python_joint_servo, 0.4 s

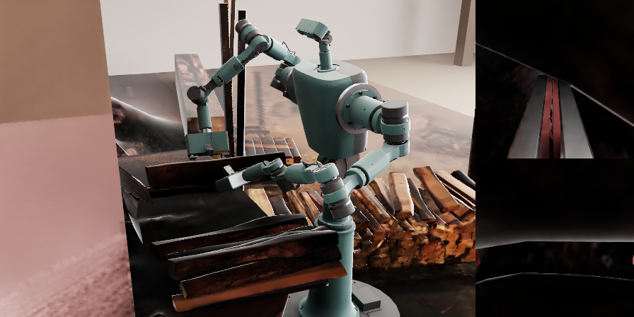R joints 40 119 71 76 -103 -60 62, 415 -105 92, 4 52 -85, 100 -9 0, 86. L joints -2 63 22 -111 -10 25 -73, 421 18 83, 38 -77 -51, -89 -45 0, 0. Camera 961 1676 823, -32 -88 -34, -94 34 0
right.servo_j([0.690, 2.080, 1.241, 1.322, -1.791, -1.053, 1.083])
right.gripper.move(0.086)
left.servo_j([-0.026, 1.106, 0.385, -1.931, -0.178, 0.436, -1.267])
left.gripper.move(0.000)

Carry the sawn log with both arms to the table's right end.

right.servo_j([0.702, 2.036, 1.228, 1.349, -1.805, -1.089, 1.019])
left.servo_j([-0.044, 1.186, 0.376, -1.903, -0.202, 0.468, -1.289])
